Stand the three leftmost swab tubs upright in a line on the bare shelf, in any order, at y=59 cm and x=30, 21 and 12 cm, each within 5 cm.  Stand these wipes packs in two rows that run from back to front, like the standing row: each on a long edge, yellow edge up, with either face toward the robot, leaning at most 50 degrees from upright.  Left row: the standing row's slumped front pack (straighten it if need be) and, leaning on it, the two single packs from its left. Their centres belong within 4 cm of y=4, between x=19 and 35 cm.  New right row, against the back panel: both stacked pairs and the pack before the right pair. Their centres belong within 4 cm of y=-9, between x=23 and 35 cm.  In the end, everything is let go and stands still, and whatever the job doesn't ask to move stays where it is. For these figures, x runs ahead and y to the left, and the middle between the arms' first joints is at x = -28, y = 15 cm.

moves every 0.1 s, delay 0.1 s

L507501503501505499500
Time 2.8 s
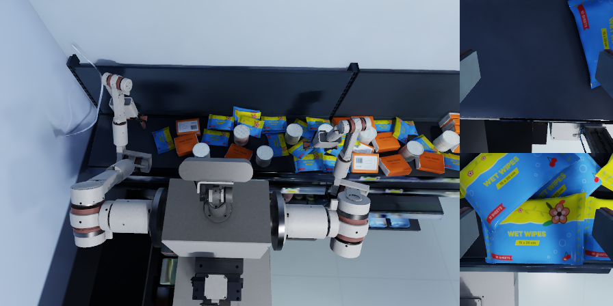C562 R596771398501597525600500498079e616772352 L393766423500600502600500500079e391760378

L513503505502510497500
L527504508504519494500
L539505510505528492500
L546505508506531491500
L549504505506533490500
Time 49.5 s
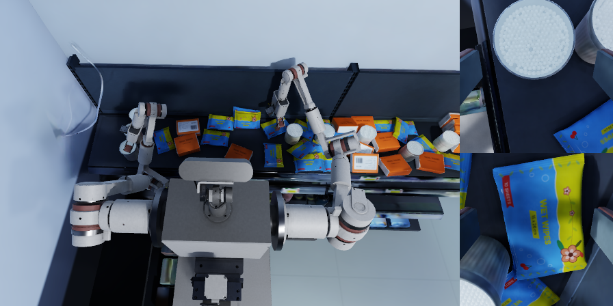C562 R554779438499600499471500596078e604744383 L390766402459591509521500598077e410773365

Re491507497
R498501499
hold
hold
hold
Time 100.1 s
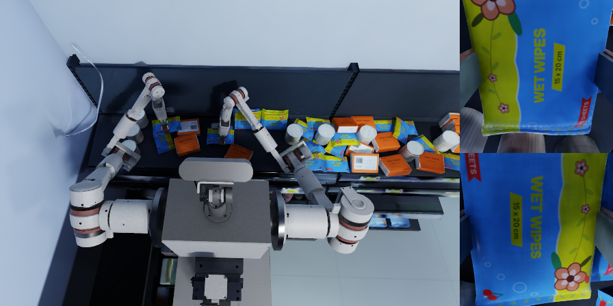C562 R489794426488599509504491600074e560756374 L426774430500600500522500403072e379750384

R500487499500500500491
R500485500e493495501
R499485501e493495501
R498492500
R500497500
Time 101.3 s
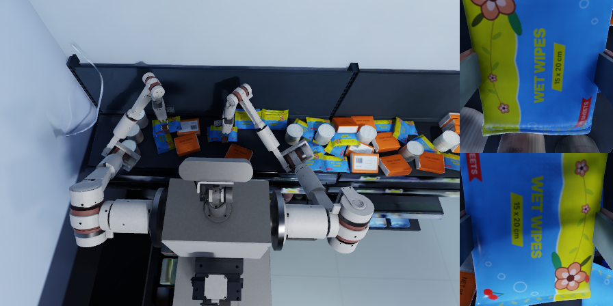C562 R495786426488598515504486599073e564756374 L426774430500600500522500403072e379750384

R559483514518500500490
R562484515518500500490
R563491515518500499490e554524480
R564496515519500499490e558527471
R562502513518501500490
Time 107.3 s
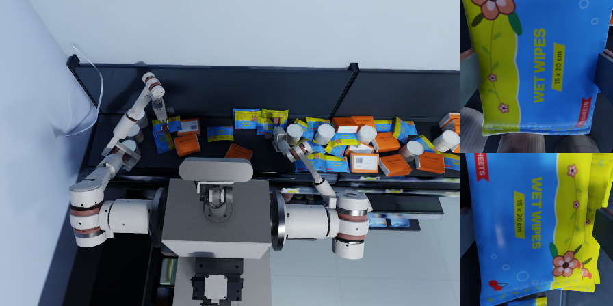C562 R551785440490556582502418557079e622783330 L426774430500600500522500403072e379750384

R501501502
hold
hold
hold
R505500500
R511500500
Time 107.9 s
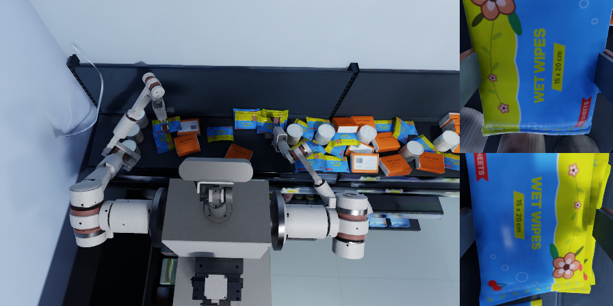C562 R551784441489553584502416554079e623783328 L426774430500600500522500403072e379750384

R515501500
R517501499
R512500494
R506499489
R502499493
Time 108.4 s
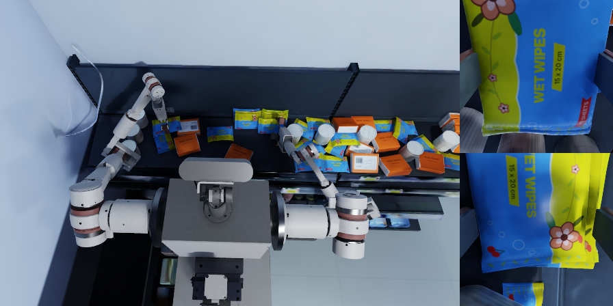C562 R558784439490554584502416554079e628782325 L426774430500600500522500403072e379750384

hold
hold
hold
R493498500502499499500
R487496499505499499500
R486497501505500500500
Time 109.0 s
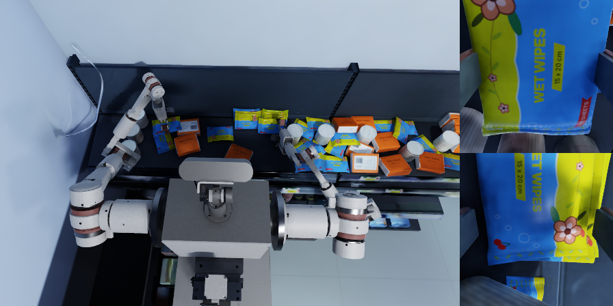C562 R558784438491552585501415552079e628782324 L426774430500600500522500403072e379750384

R488498504504500500500
R493498507
R498500509
R500499510e494502500
R500499509501500500500e493503498
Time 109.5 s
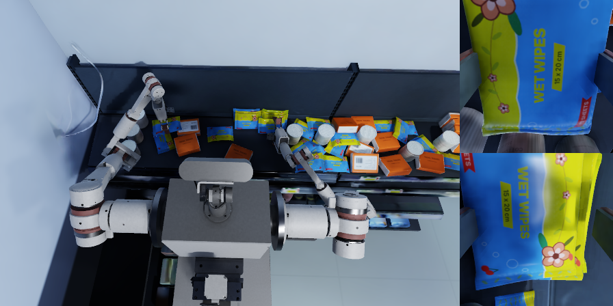C562 R554783441491548587500412548079e625783324 L426774430500600500522500403072e379750384

R499498499498500500500
R500496490494500500500
R500489488491500501500
R499485486489500500500
R499484489491500500500
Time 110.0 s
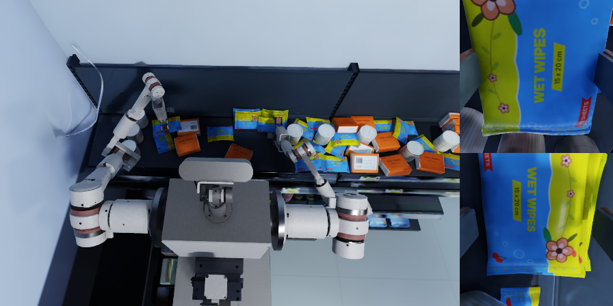C562 R554782438491558581500418558079e621783329 L426774430500600500522500403072e379750384

R499486493493500501500
R499492497497500500500
R499496500
hold
hold
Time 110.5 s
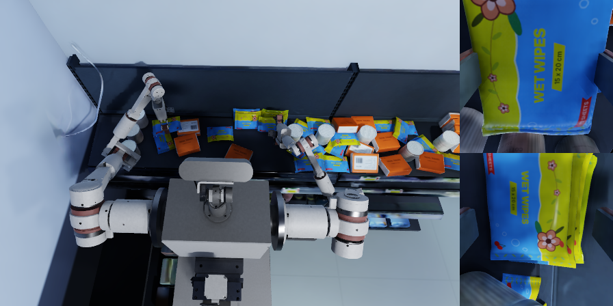C562 R554777435491564576501424564079e615782337 L426774430500600500522500403072e379750384

hold
R496501500499505503500
R492501500499510505500
R482501499499520509500
R475502498498529514500
R467502497497530516500
R466502497497531516500
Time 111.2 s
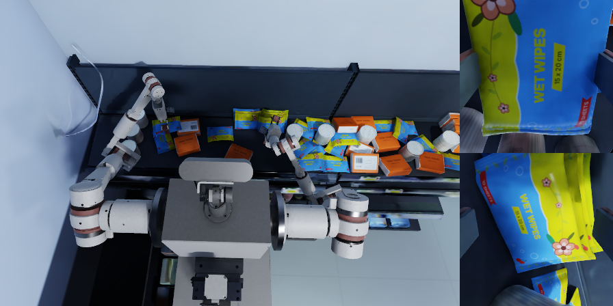C562 R547778435509565575538428558079e594784341 L426774430500600500522500403072e379750384

R466501497497532516500
R467502497497532516500
R468502498497532516500e442476515
R467502497497532516500e450471520
R468499498497533515500
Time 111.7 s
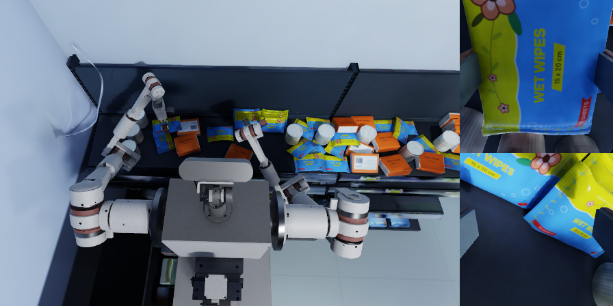C562 R531780434531575558585450520079e558777348 L426774430500600500522500403072e379750384

R469500498496533515500
R469501497497532516500e466465519
R469501497497532516500e488463534
R472500500497533515500
R473499500497533514500
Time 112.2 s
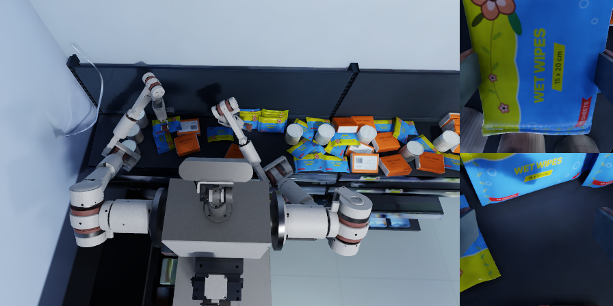C562 R515782433535589531589479461079e540759359 L426774430500600500522500403072e379750384

R472500499497532515500
R473500500497533515500
R472501500497533515500
R473501500497533515500
R474501499497531515500
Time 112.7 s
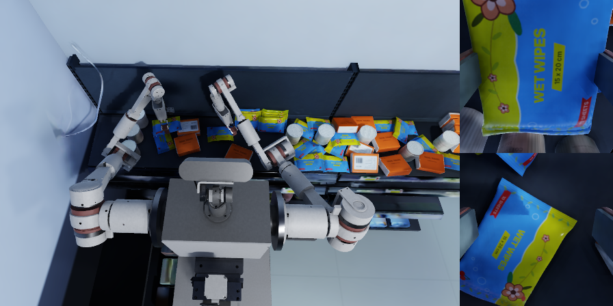C562 R500783432518598507549497413079e540744372 L426774430500600500522500403072e379750384

R474501499497530514500
R481502498497521510500
R489501499498512506500
R495500500500507503500
hold
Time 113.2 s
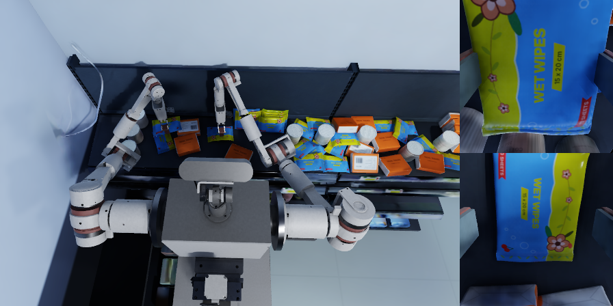C562 R490784432500600500510500400079e540741373 L426774430500600500522500403072e379750384

hold
hold
hold
R499507499
R499514499500502500500
R500519499499503500500
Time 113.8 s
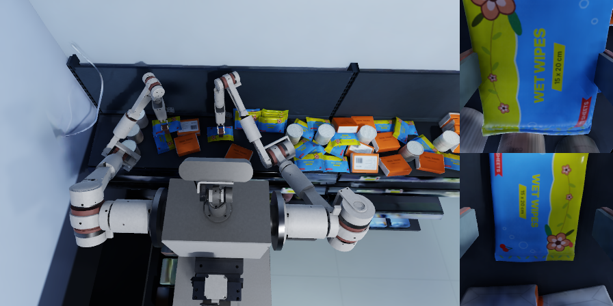C562 R489786432499600500508500400079e540743372 L426774430500600500522500403072e379750384

R500522499
R500519499
R500514499e508505502
R500511500e509504504
R502510501
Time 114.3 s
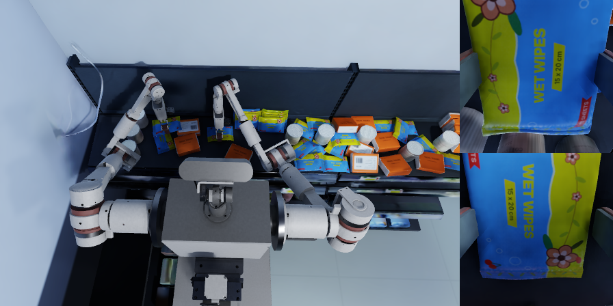C562 R488794431499600500507500400079e541746371 L426774430500600500522500403072e379750384

R501504500500501500490
R501499500
R500498500500500500487
R500500500500500500489
R500494500500500500491
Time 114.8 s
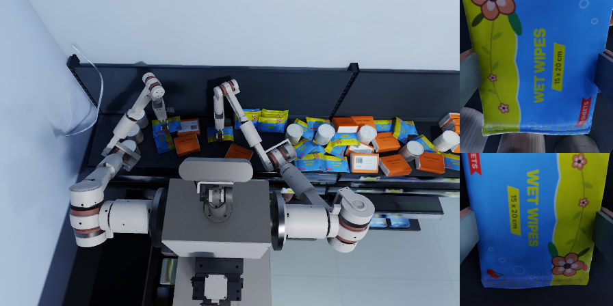C562 R488796432499600500507500400074e542747371 L426774430500600500522500403072e379750384

R500487500500500500491
R500485500500500500492
R499485500e504492508
R500491501e505495507
R501497501
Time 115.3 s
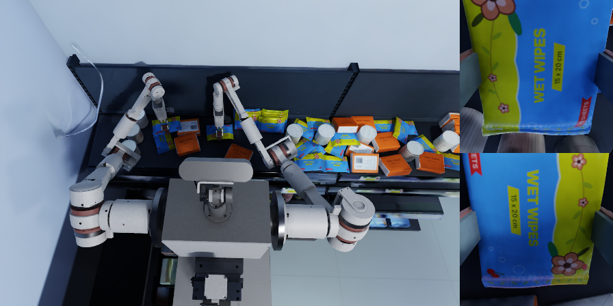C562 R488790431499600499506499400073e542744373 L426774430500600500522500403072e379750384

hold
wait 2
R502493500502494499490
R505486501503488499490
R510472502505478498490
R514459502507469497490
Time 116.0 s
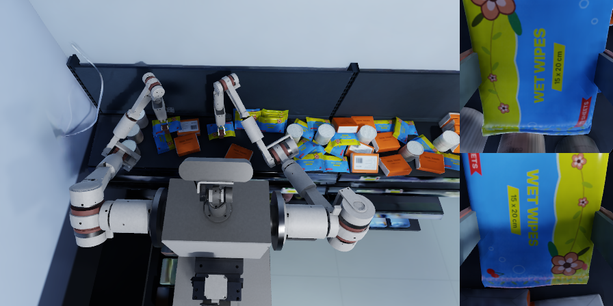C562 R490785431501600502521502402073e544743375 L426774430500600500522500403072e379750384

R516456503509466497490
R518457503509465496490
R524467504509464495490
R529475505509464494490
R536487504509465491490
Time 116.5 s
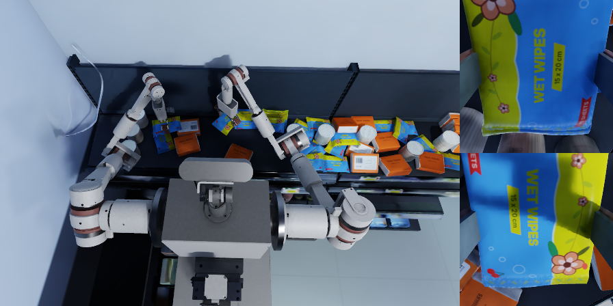C562 R500764432501598519579511440073e556740382 L426774430500600500522500403072e379750384

R539496504509466490490e536515503
R541500504508466490490e537518499
R540501503508466489490
R542500504509467487490
R543500504508467486490e544512496
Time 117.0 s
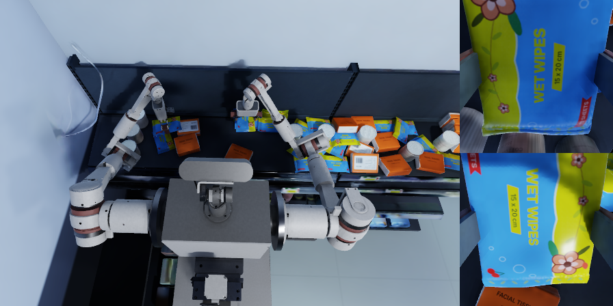C562 R521761433502593535600495506073e578746384 L426774430500600500522500403072e379750384

R543501504508468485490e541514492
R540502502508468484490
R536507502508468482490
R532512503509470482490e542514484
R525520502508470480490e534520479
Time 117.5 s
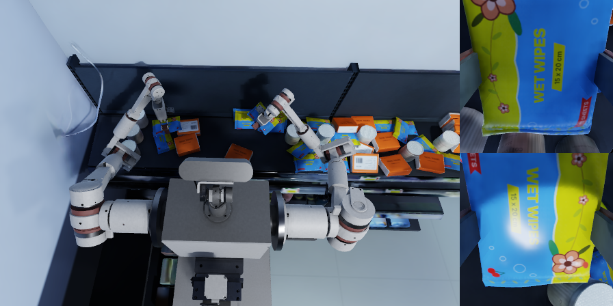C562 R541763434503586551569461561073e603750380 L426774430500600500522500403072e379750384

R517527500507471479490
R514528500508472479490
R514529500508473479490e533515475
R513530502508482486490e525524468
R511532503509491493490
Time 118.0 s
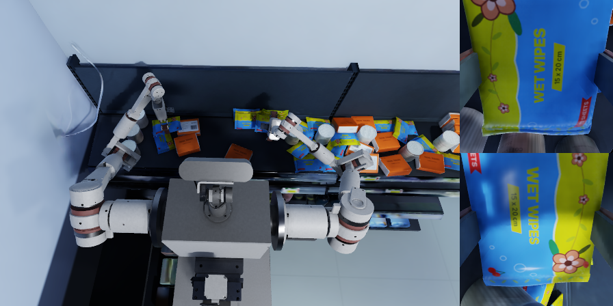C562 R549776435503576565510435575073e621757368 L426774430500600500522500403072e379750384

R510527502505496496514
R508521501501499499506
R503513503e499514485
R501509502e494514488
R500505500
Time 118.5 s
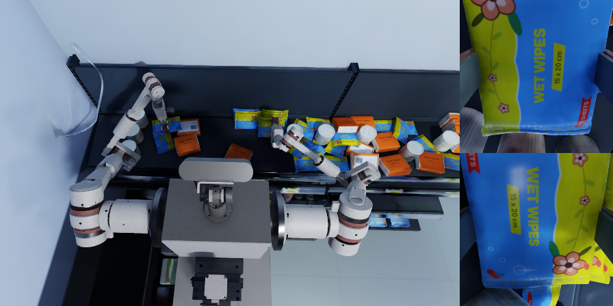C562 R553787437502570571501429570078e628764357 L426774430500600500522500403072e379750384

R500502499
hold
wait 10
R500496497502501500500
R500491495505501500500
R500492496510500500500
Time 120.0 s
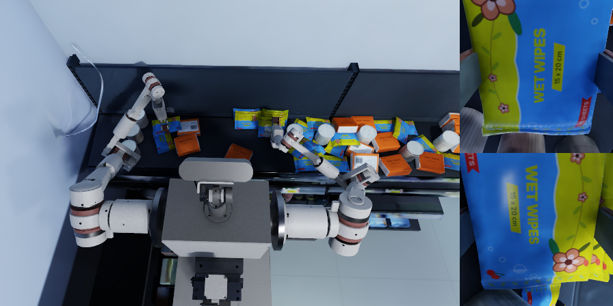C562 R553786437503569573502427569079e628766355 L426774430500600500522500403072e379750384

R499495498513499500500
R499497498513499499500
R499497498514500499500e504515476
R499500503508500500500e499513481
R499503506
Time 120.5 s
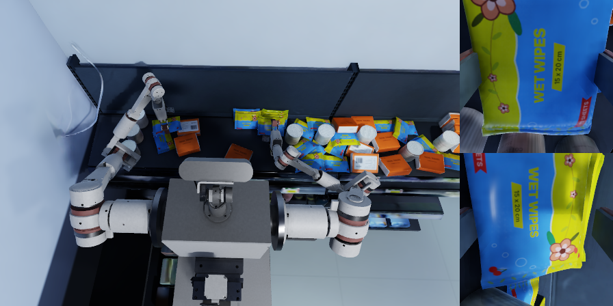C562 R552783436503550587501413550079e630770347 L426774430500600500522500403072e379750384

R500500510
R500500509
R500498499499500500500
R500495491496500500500e494504499
R500490487492500500500e488502506
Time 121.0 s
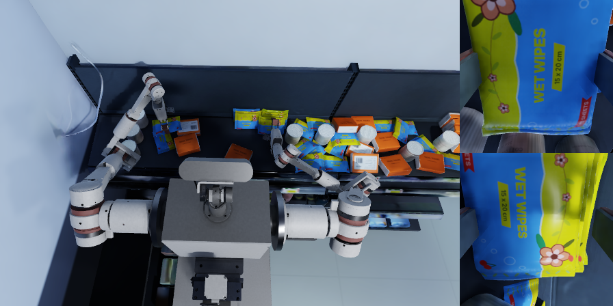C562 R553783439503551586501414551079e629771347 L426774430500600500522500403072e379750384

R499487484489500500500
R499486488491500500500
R498488492493500501500
R499493496496500501500
R499497500
